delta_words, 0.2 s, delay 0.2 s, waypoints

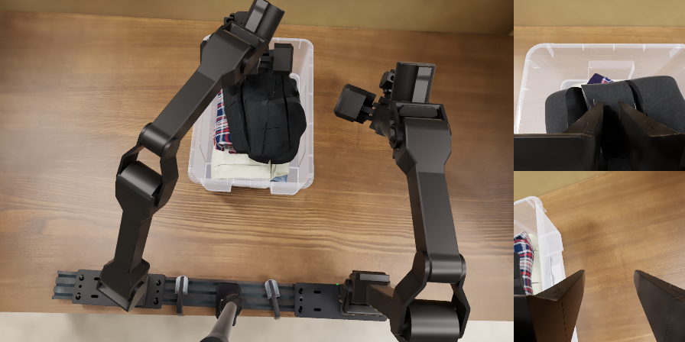R 251 695 370, 4 79 61, 94 18 -29, 43. L -9 721 512, 4 81 59, 100 -2 -5, 10. Camera 930, 1 95 32, 100 -1 0

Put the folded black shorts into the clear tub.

R right 1 down 1 tipaway 0 close 1 L down 9 away 3 tipaway 1 close 10
